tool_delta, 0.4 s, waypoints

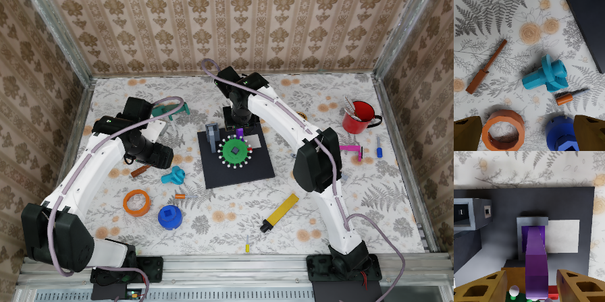R 18 835 573, -6 97 24, 98 2 18, 36. L -228 800 441, 10 96 26, 95 -2 -31, 67. Camera 965, -2 87 50, 100 2 0

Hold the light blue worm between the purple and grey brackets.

R484535454499500500501 L507505512480509536493
